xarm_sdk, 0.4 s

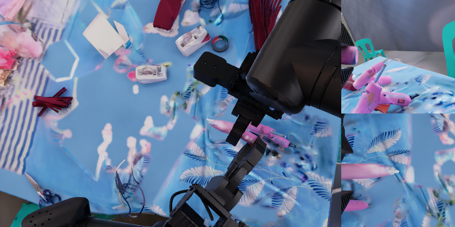R 435 4 195, -18 21 -96, 86 -44 -25, 57. L 398 -35 164, 79 -54 -30, -3 44 -90, 30. Camera 310 2 852, 23 25 -94, 5 -97 -24
right.set_servo_cartesian([435.1, 4.1, 194.5, -165.3, -5.7, 61.3])
right.set_gripper_position(452)
left.set_servo_cartesian([398.2, -35.2, 164.1, -108.4, 19.3, -130.8])
left.set_gripper_position(238)

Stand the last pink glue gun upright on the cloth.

right.set_servo_cartesian([431.6, 4.8, 184.8, -165.0, -5.3, 61.3])
right.set_gripper_position(136)
left.set_gripper_position(104)
